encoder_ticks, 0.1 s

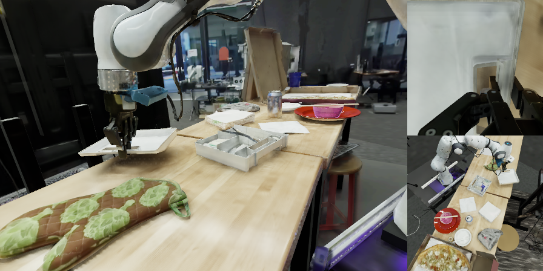R joints 22 32 25 -95 -16 130 4, 505 497 69, 6 10 -99, -76 65 2, 20. Camera -75 581 276, 82 -47 -32, -52 -85 -9
2304,2413,2338,969,1864,3528,2088,20

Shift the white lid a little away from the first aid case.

2201,2333,2404,812,1887,3602,1830,0
